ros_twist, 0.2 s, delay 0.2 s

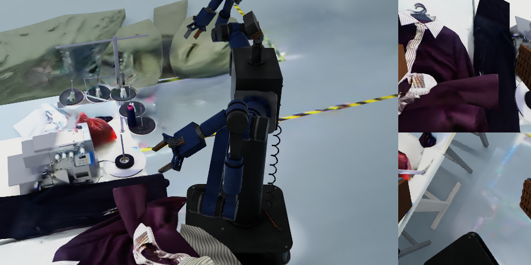R 246 -513 463, 56 -4 -83, -55 -76 -34, 75. L 326 530 471, 78 -1 -62, 30 -87 39, 75. Base. Camera 172 1744 1417, 1 -83 -56, -100 -1 0

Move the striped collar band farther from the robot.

right_twist: {linear: {x: 0.000, y: 0.000, z: 0.000}, angular: {x: 0.00, y: 0.00, z: 0.00}}
right_gripper: {position: 0.075}
left_twist: {linear: {x: 0.000, y: 0.000, z: 0.000}, angular: {x: 0.00, y: 0.00, z: 0.00}}
left_gripper: {position: 0.075}
cmd_vel: {linear: {x: 0.004, y: -0.002}, angular: {z: -0.01}}
